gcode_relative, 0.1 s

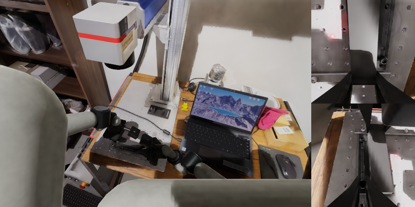R 388 122 40, 25 86 -46, 97 -25 5, 8. L 442 225 49, -1 2 -100, -97 25 2, 29. Base. Camera 66 60 692, 69 -2 -73, 0 -100 2

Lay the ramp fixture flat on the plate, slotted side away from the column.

T1 G91 G1 X0.8 Y0.2 Z0.1 A-0.5 B0.6 C-0.1 S0.0
T2 G91 G1 X0.0 Y0.0 Z0.0 A0.0 B0.0 C0.0 S18.1
